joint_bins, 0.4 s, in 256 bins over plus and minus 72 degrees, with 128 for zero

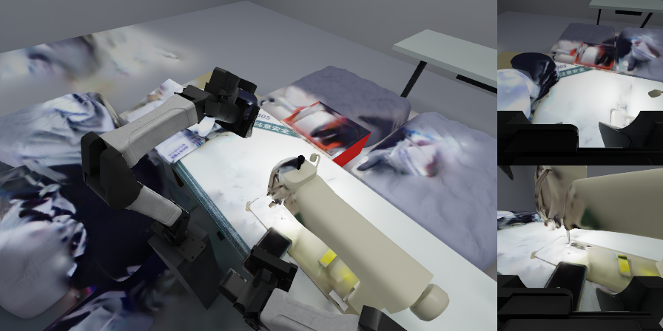R joints 93 127 79 -23 72 70, 124 65 213, 95 15 -29, 16 -99 2, 74. L joints -1 72 71 -41 -1 0, 338 366 417, 75 0 -66, 0 -100 -1, 74. Camera -118 -3 922, 53 38 -76, 60 -80 1

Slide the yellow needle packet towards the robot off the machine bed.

127 127 136 115 123 128 254 128 128 128 128 128 128 255
